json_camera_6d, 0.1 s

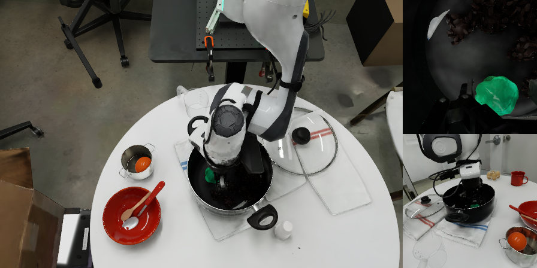R 48 122 949, 0 45 89, 10 89 -44, 66. Camera 947, 0 -45 -89
{"arm": {"position": [0.048, 0.122, 0.949], "rotation": [0.995, -0.088, 0.047, 0.100, 0.890, -0.444], "gripper": 0.066}}

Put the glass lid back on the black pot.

{"arm": {"position": [0.045, 0.127, 0.946], "rotation": [0.996, -0.084, 0.039, 0.093, 0.891, -0.445], "gripper": 0.070}}
